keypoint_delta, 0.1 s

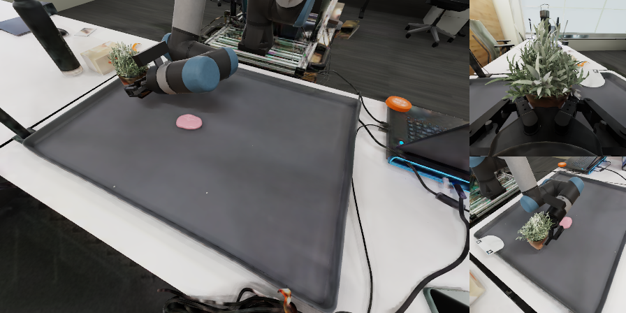R -290 341 532, -80 38 47, 50 0 86, 70. Camera 408, 2 80 59, 100 -3 0

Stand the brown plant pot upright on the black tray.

R499519500521500535480500466
